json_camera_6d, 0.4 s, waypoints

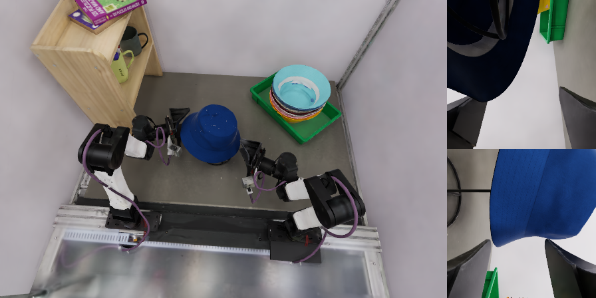R 71 -7 912, -90 -36 25, -5 -48 -87, 65. L -141 -124 967, 96 -23 13, -1 47 88, 86. Camera 958, 0 -47 -88
{"right": {"position": [0.071, -0.007, 0.912], "rotation": [-0.437, 0.798, -0.416, -0.048, -0.482, -0.875], "gripper": 0.065}, "left": {"position": [-0.141, -0.124, 0.967], "rotation": [0.265, 0.852, -0.451, -0.010, 0.470, 0.883], "gripper": 0.086}}

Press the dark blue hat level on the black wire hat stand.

{"right": {"position": [0.083, -0.037, 0.941], "rotation": [-0.376, 0.820, -0.433, -0.035, -0.479, -0.877], "gripper": 0.058}, "left": {"position": [-0.150, -0.089, 0.926], "rotation": [0.269, 0.855, -0.444, -0.005, 0.462, 0.887], "gripper": 0.086}}
